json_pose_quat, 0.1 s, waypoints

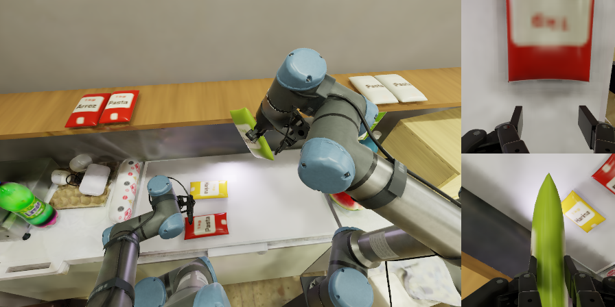R 380 -45 518, 40 12 -91, -62 76 -18, 27. L 290 279 86, 0 0 -100, -100 -10 0, 57. Camera -97 59 973, 66 -2 -75, -4 -100 0
{"right": {"position": [0.380, -0.045, 0.518], "rotation": [0.215, -0.344, 0.914, -0.017], "gripper": 0.027}, "left": {"position": [0.290, 0.279, 0.086], "rotation": [0.000, -0.740, 0.673, -0.003], "gripper": 0.057}}

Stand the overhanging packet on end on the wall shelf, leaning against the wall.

{"right": {"position": [0.441, -0.006, 0.629], "rotation": [0.273, -0.360, 0.878, 0.158], "gripper": 0.000}, "left": {"rotation": [0.000, -0.742, 0.670, -0.002]}}
